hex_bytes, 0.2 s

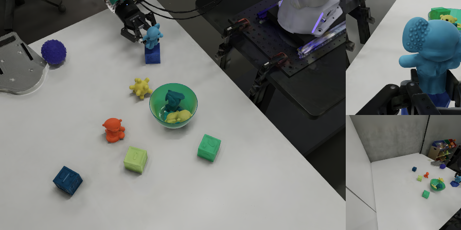R -75 955 864, 62 31 -72, -76 -1 -65, 38. Camera 1042, 0 86 51, 100 0 0

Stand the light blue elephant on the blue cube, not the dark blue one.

7BD802812800800800FFE
